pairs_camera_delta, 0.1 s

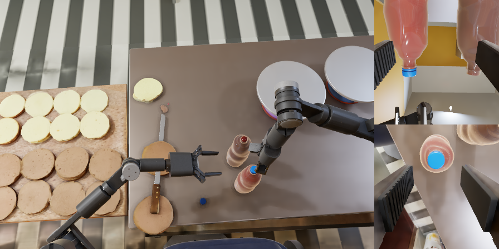R 241 126 996, 1 41 91, 28 -88 39, 46. L 122 148 1141, 97 1 23, -10 -90 43, 73. Camera 1326, -1 -41 -91

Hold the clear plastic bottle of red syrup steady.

R: grip=+2 | L: position x=+53 y=+26 z=-31 rotation rx=+1.7 ry=+2.8 rz=+0.3 grip=+2
